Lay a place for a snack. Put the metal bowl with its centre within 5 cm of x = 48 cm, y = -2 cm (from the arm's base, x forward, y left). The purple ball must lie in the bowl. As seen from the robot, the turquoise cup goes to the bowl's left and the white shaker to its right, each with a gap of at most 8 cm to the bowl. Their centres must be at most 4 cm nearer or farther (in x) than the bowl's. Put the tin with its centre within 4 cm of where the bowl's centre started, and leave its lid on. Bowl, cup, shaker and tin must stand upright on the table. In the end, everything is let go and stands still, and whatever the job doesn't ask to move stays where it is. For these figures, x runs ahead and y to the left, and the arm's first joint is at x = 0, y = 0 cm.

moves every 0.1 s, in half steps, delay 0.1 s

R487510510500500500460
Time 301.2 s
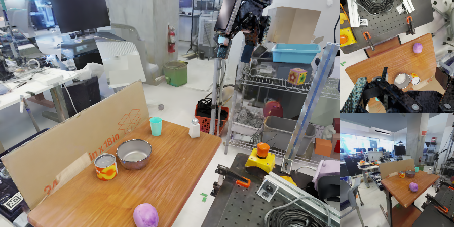C530 R535536363479596481427472438088e631463290

R476522523500500500460
R446546547500502500460
R423566568500502500464
R401584585500500500474
R388592595498500499484
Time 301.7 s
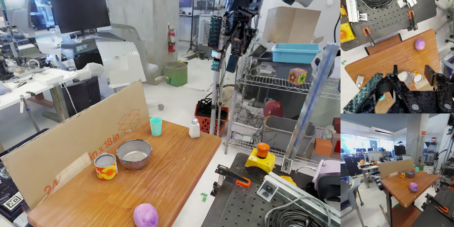C530 R531540367479596483426473439055e628461293

R383596602498500499495
R382598606
R384602606500500500500
R386604607
R387608603500500500500
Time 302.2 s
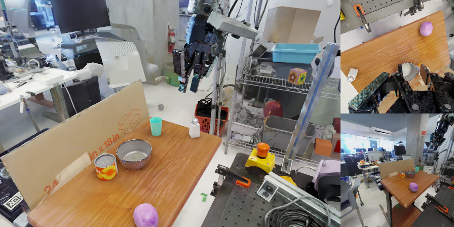C530 R511560383480597483424474440039e602456312

R390610602500502500500
R393616599
R396622598
R403628590504500501500
R405632585
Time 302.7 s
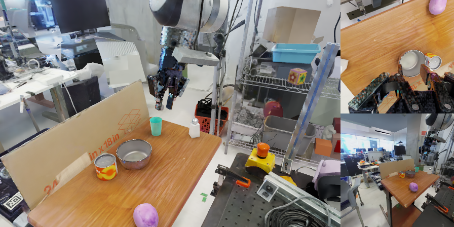C530 R497579397481597483423474442039e579461328

R420616569
R432600557
R448570544
R460546536
R469520529501500507500
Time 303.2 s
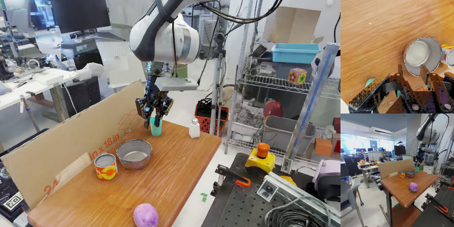C530 R486603406483597484422477442039e561474339

R476502523501500507500
R482494519501500507500
R483492515501500507500
R485494511500500506500
R487496510
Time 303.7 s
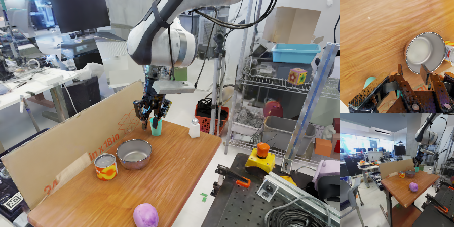C530 R484605408482597484422476442039e559476341

R490496509
R493500508
R496502505
R497502501
hold
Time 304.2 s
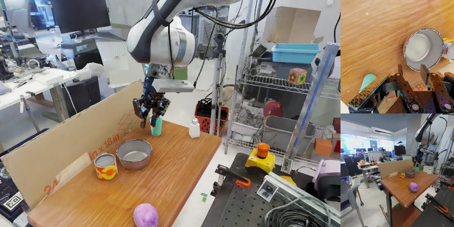C530 R483604410480597484423474442039e559476342

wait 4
R497510492
R493522486
R494558483
R498590484
R503600486
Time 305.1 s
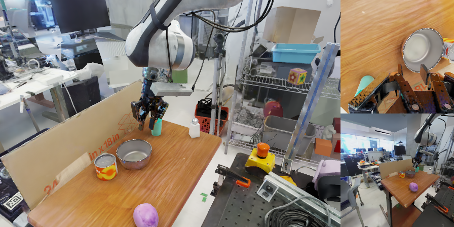C530 R481608408479597484423474442039e557478343

R508596490
R509572495
R508548497
R503524499
R500512500
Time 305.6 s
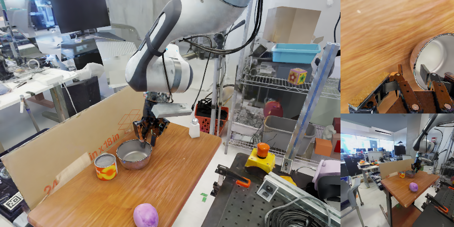C530 R482623406480597484422475442039e552485346

R500504500
hold
R500500500502498501462
R500500500502498501462
R501500498500498500465
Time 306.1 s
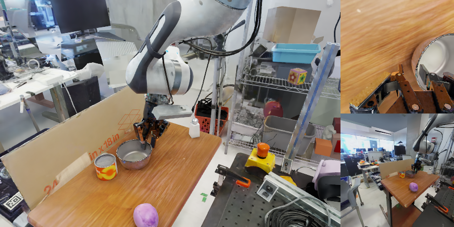C530 R482624407480597484423475442031e552485347

R501500498500500500475
R503500499500500500485
R503500499500500500495
R504502500
R503502499
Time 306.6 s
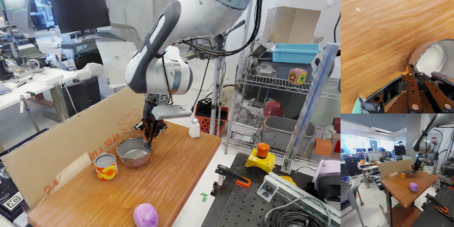C530 R482624407480597485423474442004e552485347

R503502499
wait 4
R514484502
R526466504
R527438509
R526412510
R520418504
R517434494
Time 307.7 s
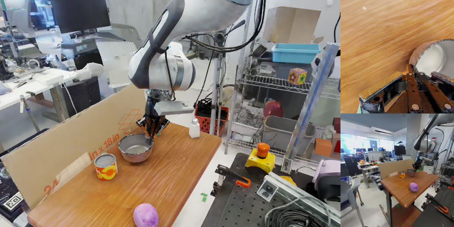C530 R483621409479597486422474442004e554484347

R518456488
R519474486498498495497
R515482489
R509488493
R504492495
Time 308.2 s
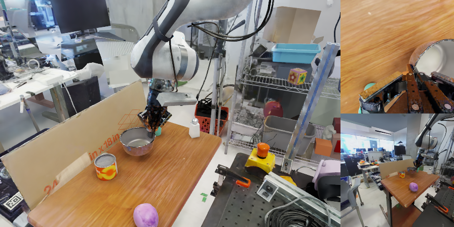C530 R485614409479597485424474441004e557479345

R499496497
hold
R496502500
R497502503
R499502504
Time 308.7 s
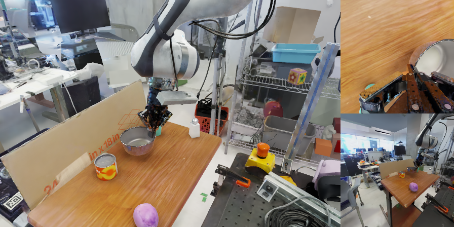C530 R486613408480597485423474442004e558478344

R499502504
R499502504
R499502504
R497502503
R497502503
R513500488
R529500475
R564498442
R594494417
R618492394
R628490381
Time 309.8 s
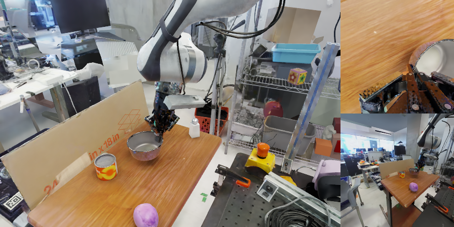C530 R494615402482597484422476443004e561475341

R611504390502498505497
R592518406503498508497
R555530438503498508497
R528538468503498508497
R508534490504498506497
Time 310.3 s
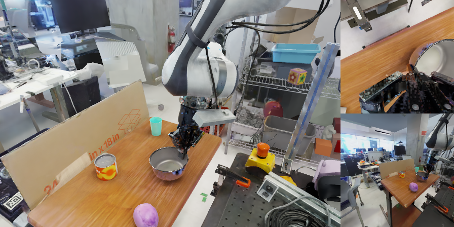C530 R512619385482597483422476443004e569467335

R500530504504498506497
R496526509504498506497
R496524509504498506497
R494520510504500506497
R494514510504500506497
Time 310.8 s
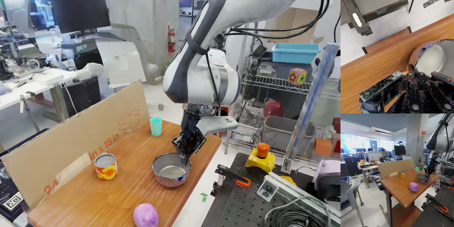C530 R513622383482597483422476442004e567468336

R495512507502500505527
R498510506502500505527
R498510506502500505524
R498510506502498505514
R498510506503498503505
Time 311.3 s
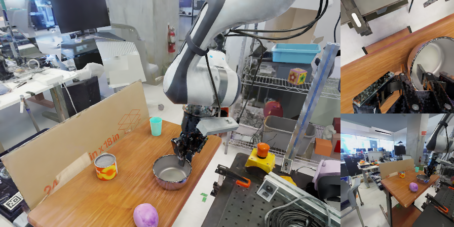C530 R513623383482597483422475443028e567469336

R498510506
R498510506
R498510506
R500508504
R501506503
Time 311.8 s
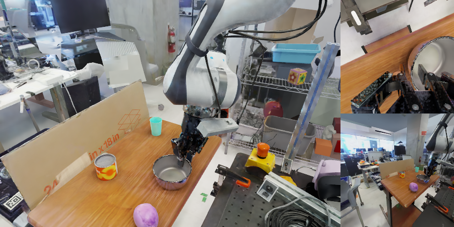C530 R513624384481597484423475442031e567469337

R499502502
hold
R497498501
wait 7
R497480501
R498462499
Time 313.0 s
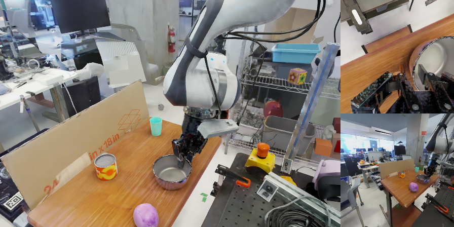C530 R513624384480597485423475441031e567469337

R490426483501502498540
R483394463503502493540
R465394415505504487540
R452406373509506484539
R445438342510506480530
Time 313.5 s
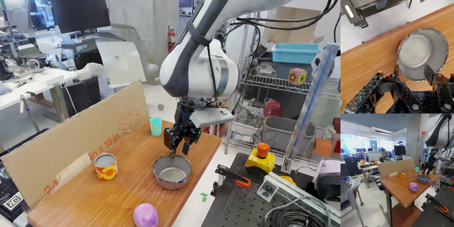C530 R508615384481597488423478441053e570465332

R444464333512508477520
R446484340514508476510
R446494351514510476500
R455498376512510481500
R464498401509508484500
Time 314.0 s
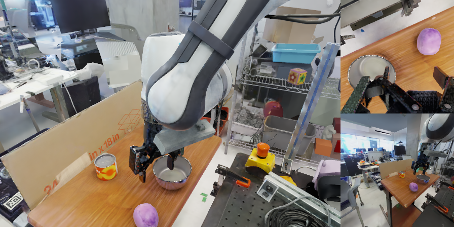C530 R492607351493600496419492441083e572461319

R478502442508506486500
R487508469505506487500
R497512490504506489500
R504512500504504491500
R507510503504504491500
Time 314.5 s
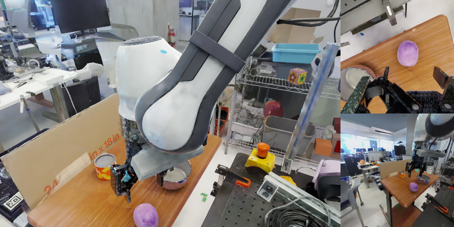C530 R486606340496600498418496443083e570462316

R507508503504502491500
R507506503504502491500
R507506503503502493500
R506504502502502494500
R504504501
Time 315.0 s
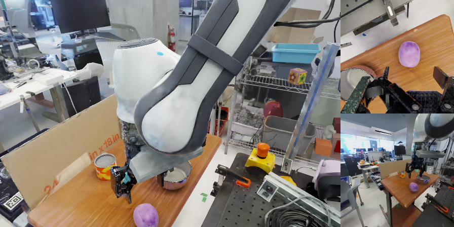C530 R487607340498600499417498444083e569462316

R504502501
hold
hold
hold
hold
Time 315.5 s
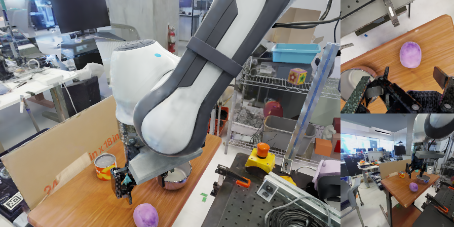C530 R487608340500600500417500444083e568462316

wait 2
R494512493
R489524489500496500500
R489556489500494500500
R489586491500492500500
R489594496501494503500
R488594497501494503500
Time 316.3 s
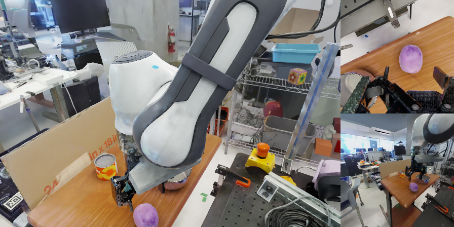C530 R487614339501600500418501443083e564465316

R488572497499496504500
R488552497499496504500
R488532497498496506500
R488520497498496506500
R490512498497496507500
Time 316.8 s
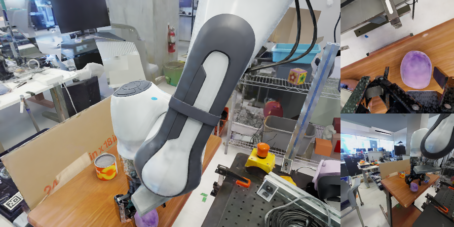C530 R488626339503600501418503442083e555470317

R491506496497498507500
R491504496497498507460
R493504497498498506460
R493504497498498506460
R493504497498498506460
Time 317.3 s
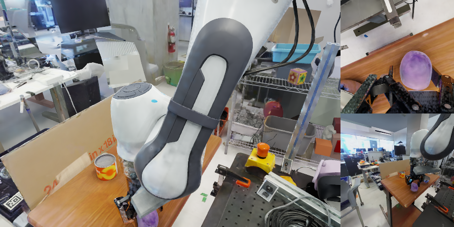C530 R487626339502600501419502442064e554471318

R494504498498498506460
R499502497497498503460
R503502499497500501460
R504502500499500502460
R503500499500500500460
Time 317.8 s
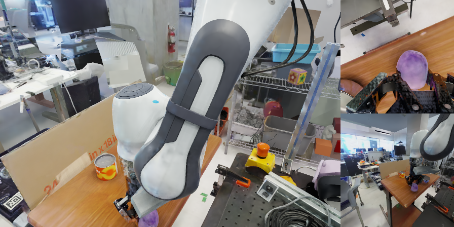C530 R486627339500600500419500441045e554471318

R503500497
R503498497
R503498497
R503498497
R508480497
R510462496
R508436497
R505410498
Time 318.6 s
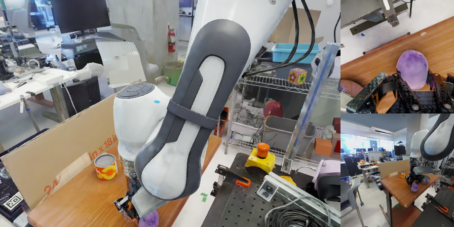C530 R486627338500600500419500441045e554471318

R505420498
R509438499
R513462499
R515478500
R515486500
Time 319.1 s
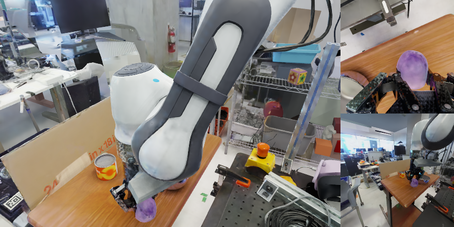C530 R485617338498600499419498441045e561466317

R513486501
R508486501
R506486502
R503490503
R503496503
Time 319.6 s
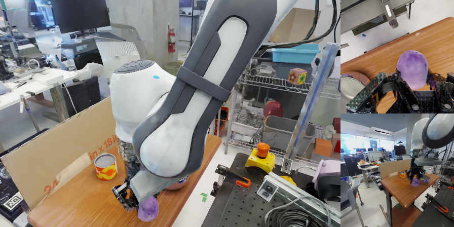C530 R486616338500600499419499441045e562466316

hold
hold
R498504499
R496504499
R496502500
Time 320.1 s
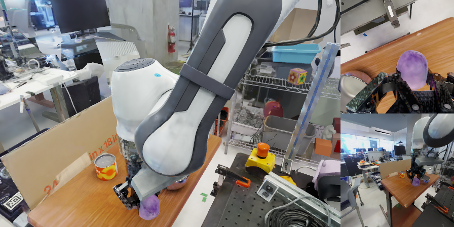C530 R487615338500600500419500441045e563465316

R496502500
R497502501
R497502501
R497502501
R501486509500496500490
R503468519500494500490
R521456560500484500490
R539448600499474502490
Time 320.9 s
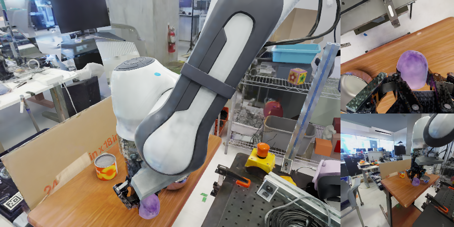C530 R487614339500600500420500440045e564465317

R557456637497462501490
R571470656497456501490
R577494656498454499490
R575514651498454499490
R552546605497464501490
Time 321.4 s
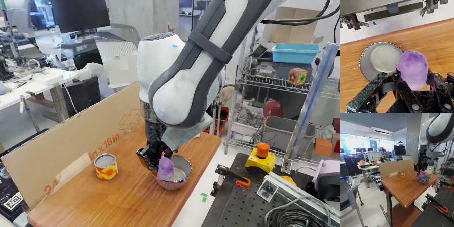C530 R497609365500600501434501425045e570463322

R531576568496472500490
R503586531497482503490
R486588514497488503490
R478570506499492504490
R475554507498494506490
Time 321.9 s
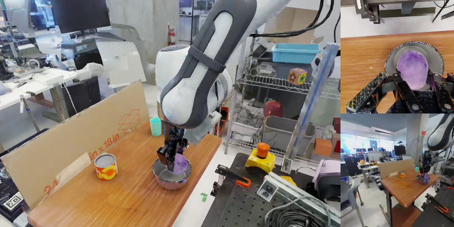C530 R506617376502600501444502417045e566466328

R477536510498496506490
R478526511498498506490
R481518510498498506490
R482514508497498507490
R487512506497498507522
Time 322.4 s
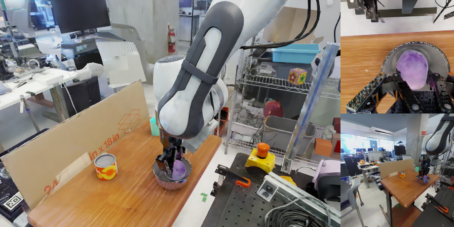C530 R505624376503600501445502417045e562469330

R490512504497498507522
R490512504498498506522
R490512504498498506514
R490512503498498506500
R490512503498498506500
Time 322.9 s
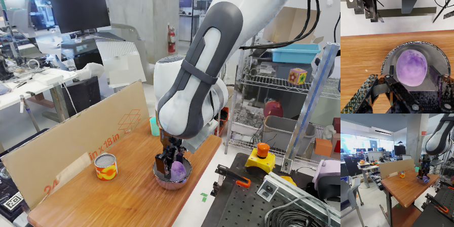C530 R505624376503600500445502417067e561470331

R490512504498498506500
R492510503
R494508504
R494504504
R495500502
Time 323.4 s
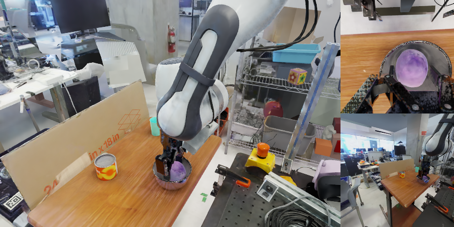C530 R504625376500600499445500416067e561470332

R495498502
hold
hold
hold
hold
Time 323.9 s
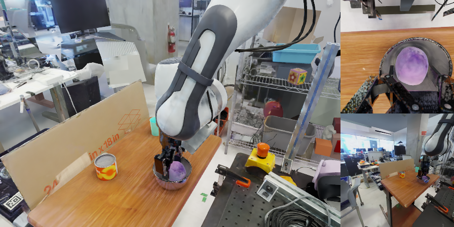C530 R503625377500600500445500416067e561471332

hold
R503482499
R503462499
R508420507500506500500
R513378516500512500500
R535368557501528498500
R555372593501540498500
R573406624500552496500
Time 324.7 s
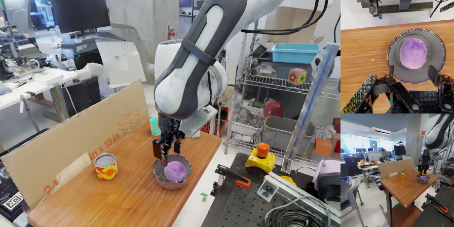C530 R503613382498600499440498420067e567466330

R583438641500558496500
R582468650500562494500
R576486649498564495500
R568498648498562495500
R562506650498560495500
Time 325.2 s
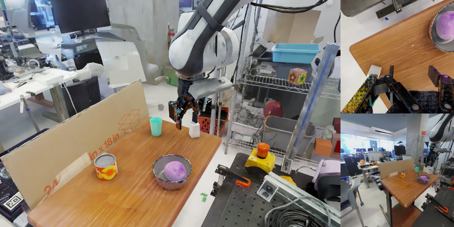C530 R518602410498600501416498445067e574465334

R550508632498550495500
R540508615498542495500
R525506581498530495500
R515504558497522497500
R507502531497514497500
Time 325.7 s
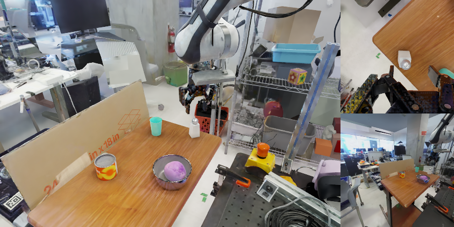C530 R527603432498600501405499468067e571470343

R503500514497510497500
R502496505497508497500
R502496501497508497500
R503494499497508497500
R504496500497506497500
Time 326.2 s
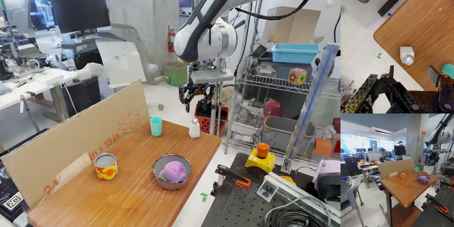C530 R527603435498600501404498471067e569472345

R504498500
hold
hold
hold
hold
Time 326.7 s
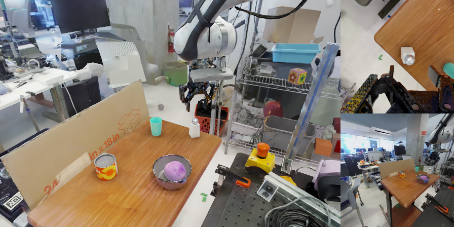C530 R528603435499600499404499473067e569472345

hold
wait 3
R498514506
R494530509
R494558509
R494582509
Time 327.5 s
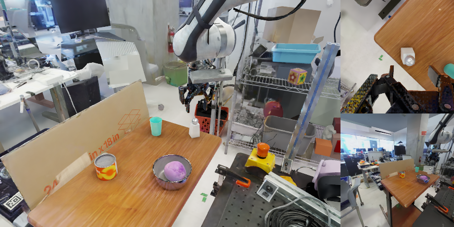C530 R528605435500600499404500473067e568473346

R493586508
R489580506
R488560508502498505500
R488542508503498508500
R488526508503498510500
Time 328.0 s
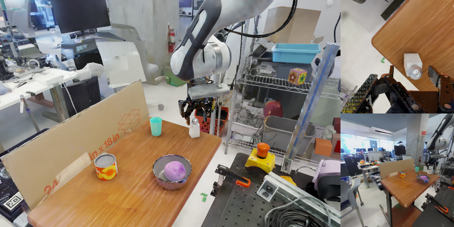C530 R529618435504600499404503473067e563479350

R489518506503500510500
R490510504501498509500
R490506504501498509500
R490504504501498509460
R490504504501498509460
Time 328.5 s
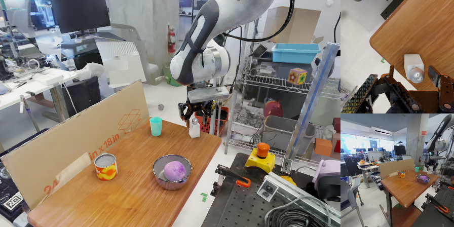C530 R529620435504600499404503473067e562480351

R490504504501498509460
R490504504501498509460
R492504503501498507460
R497504503502498505468
R497504501501498503471
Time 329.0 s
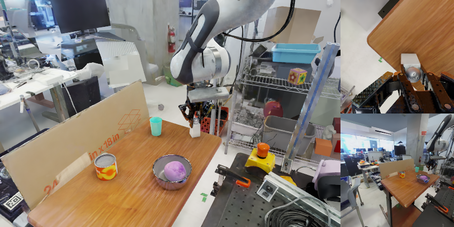C530 R527620435501600499404500473029e563480352

R499504497500500500471
R500504496500500500471
R500504496
R501504496
R501504496
R501504496
R503486493
R506468490
R506440491
R503414493
R505416493
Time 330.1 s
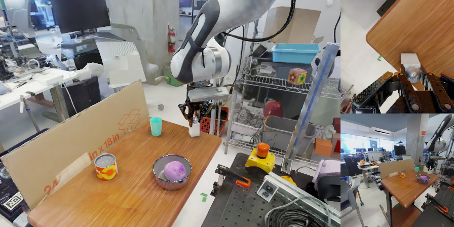C530 R527620436499600500404500473029e563480352

R509430489
R516450487
R519466486499500493490
R520474487499500493490
R515476489498500495490
